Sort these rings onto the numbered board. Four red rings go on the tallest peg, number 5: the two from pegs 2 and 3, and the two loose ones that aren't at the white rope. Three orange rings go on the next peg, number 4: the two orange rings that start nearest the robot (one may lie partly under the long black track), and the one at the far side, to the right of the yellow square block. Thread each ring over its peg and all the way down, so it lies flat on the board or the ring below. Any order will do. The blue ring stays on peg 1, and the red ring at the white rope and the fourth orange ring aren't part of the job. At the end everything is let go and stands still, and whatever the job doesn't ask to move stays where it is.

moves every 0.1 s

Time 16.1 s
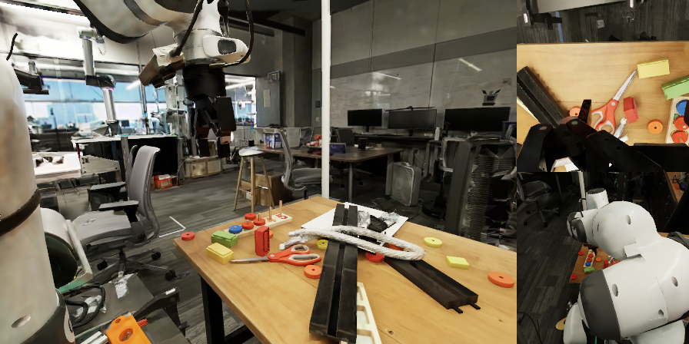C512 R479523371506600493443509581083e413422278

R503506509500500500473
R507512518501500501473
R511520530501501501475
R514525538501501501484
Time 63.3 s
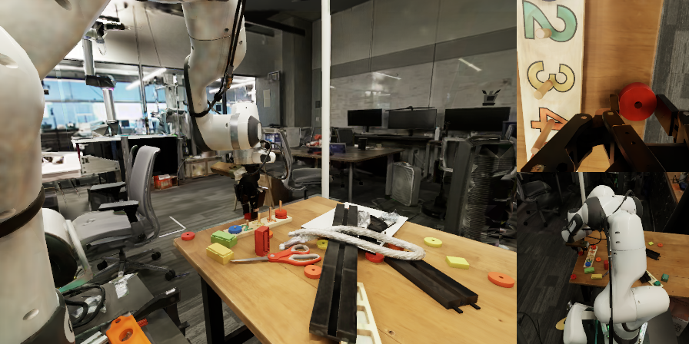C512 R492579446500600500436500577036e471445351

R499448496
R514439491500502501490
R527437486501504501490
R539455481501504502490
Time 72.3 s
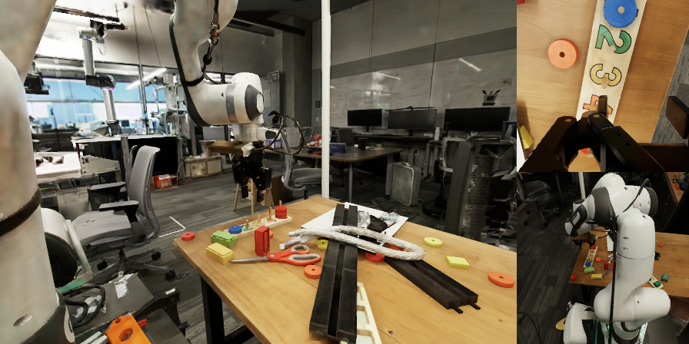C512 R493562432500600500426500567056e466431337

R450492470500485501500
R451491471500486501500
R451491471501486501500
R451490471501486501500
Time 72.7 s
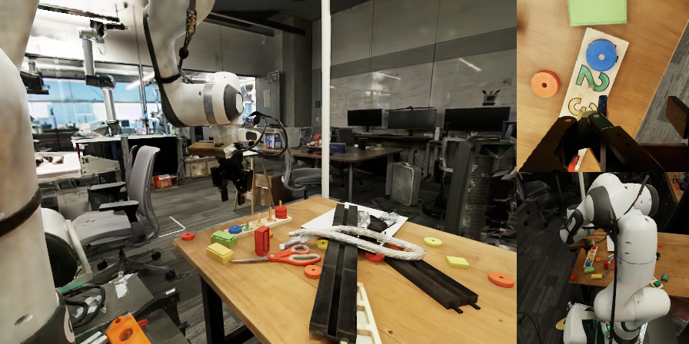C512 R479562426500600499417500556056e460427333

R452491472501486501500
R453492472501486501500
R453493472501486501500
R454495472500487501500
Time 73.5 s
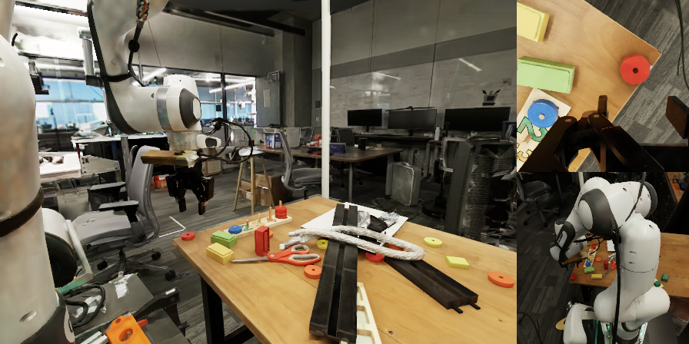C512 R453566415499600500407500536056e450422328

R489507488500494500500
R496508492501495500500
R498509494501495500500
R498511496500496500500
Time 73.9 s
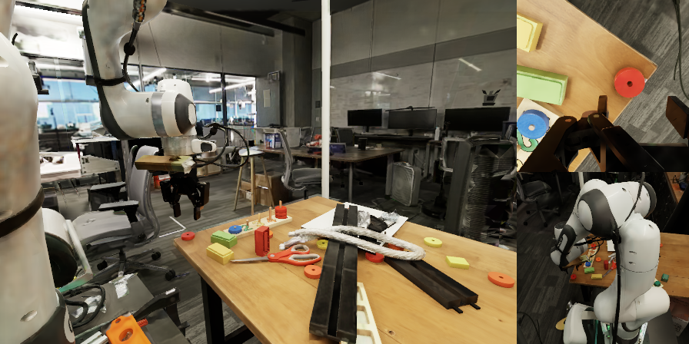C512 R451568413499600500405499533056e450423328

R499511497500497500500
R499508498
R499508499
R500508499
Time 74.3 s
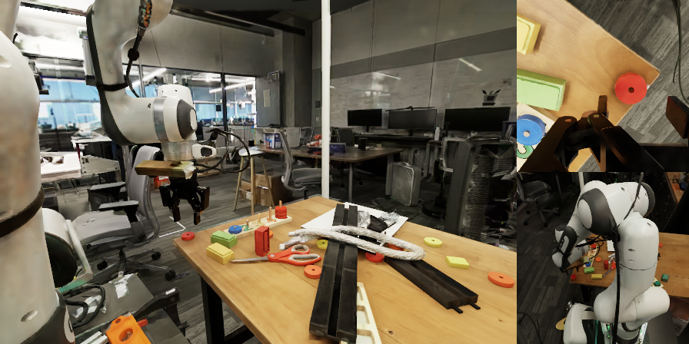C512 R450571412499600500405499531056e452424330

R500509500
R500508500
R499505500
R499502500
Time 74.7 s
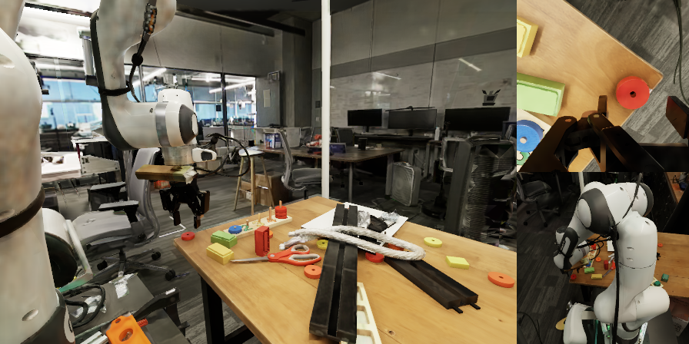C512 R450573412499600500405499531056e453425332

hold
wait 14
R501501502
R501503503
R501507504
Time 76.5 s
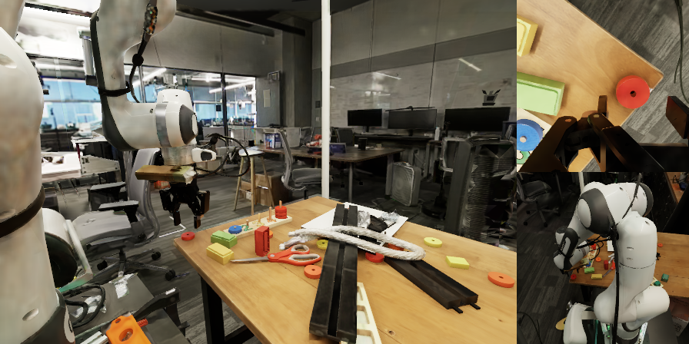C512 R451574412500600500405500530056e453425332

R500511504
R499511504
R497514504
R497515503
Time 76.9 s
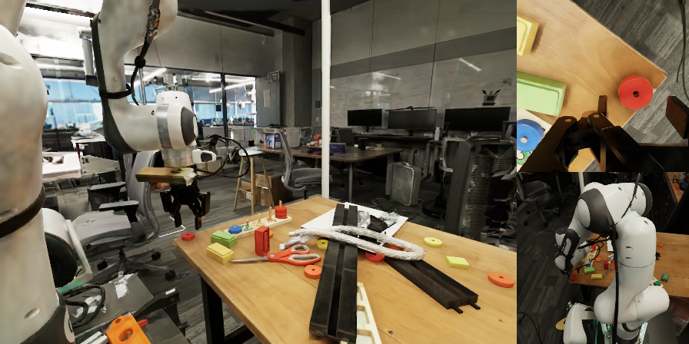C512 R451575412501600500405501530056e453425333

R497515503
R497515502
R498515502
R498514501
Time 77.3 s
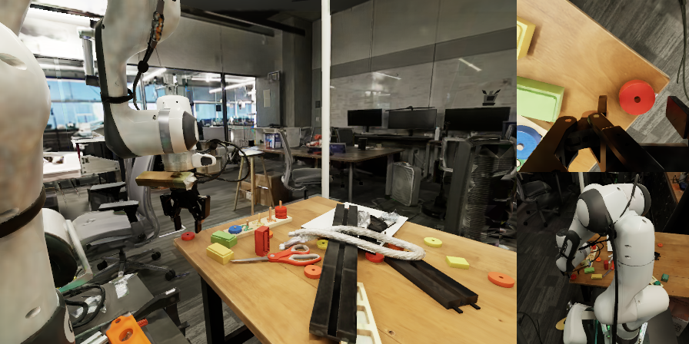C512 R451577412501600500405501530056e454426335

R497513501
R497510501
R497509502
R498507502
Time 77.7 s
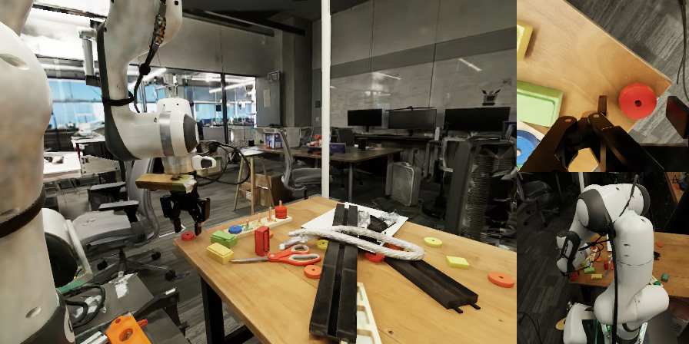C512 R451578412500600500405500530056e454427336

R498507502
R498507502
R498506502
R499505502
R500503502
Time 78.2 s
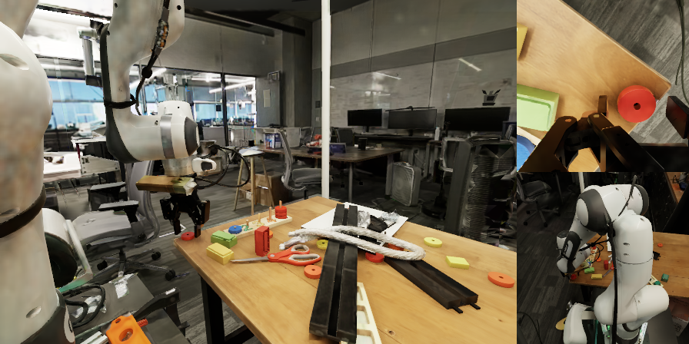C512 R450580412499600500405499531056e455428337

hold
hold
hold
hold
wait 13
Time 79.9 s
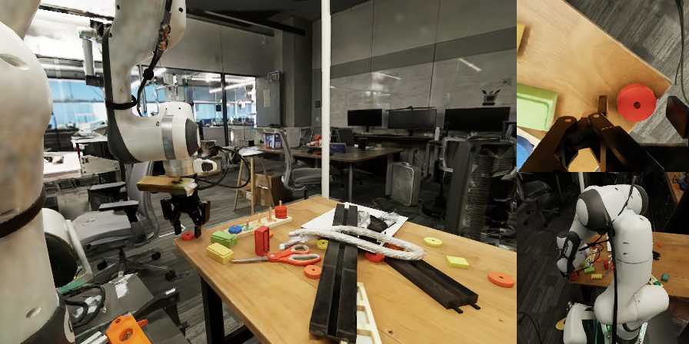C512 R450580413499600500405499531056e456428337

R500498499500500500460
R500499498500500500460
R500499498500500500460
R500499497500500500460
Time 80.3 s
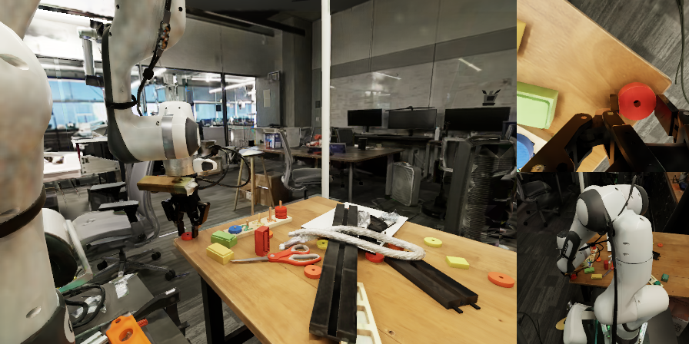C512 R450580413499600500405499531036e455428337

R499499496500500500464
R499499496500500500464
R499491496500500500464
R499484497
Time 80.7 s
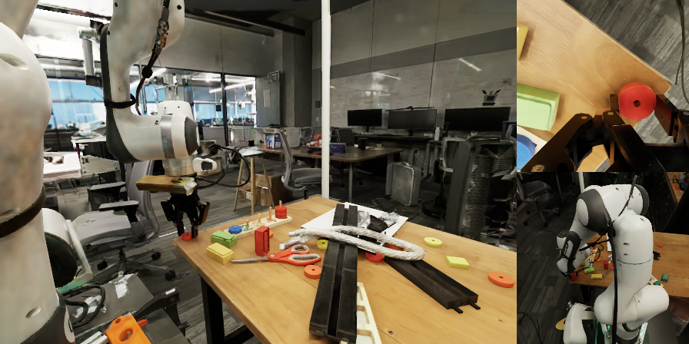C512 R450579412500600500405499530036e455427336

R500467498500502500490
R501453497499505500490
R517445502498509500490
R531443506499513500490
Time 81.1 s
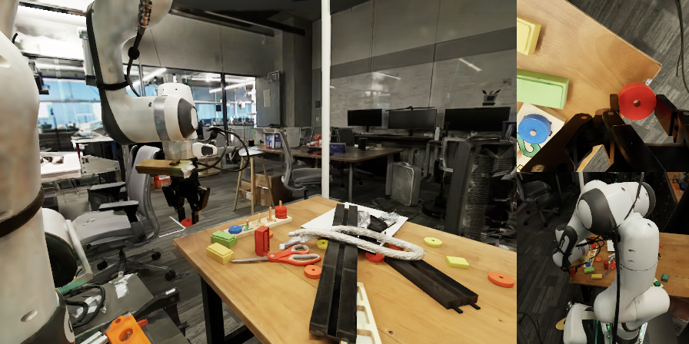C512 R453568413500600501407500537036e451423329

R541459511499513500490
R544475515499512502490
R542490518498512503490
R540499521498512504490
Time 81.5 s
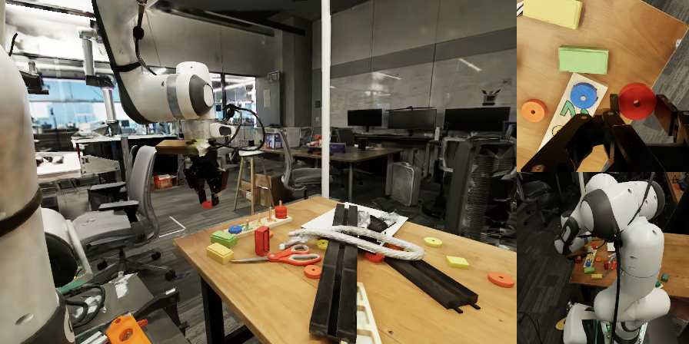C512 R468558416503600502413502549036e450421323

R539503524498512504490
R539506526498513504490
R526507521498509504490
R529508522498509504490
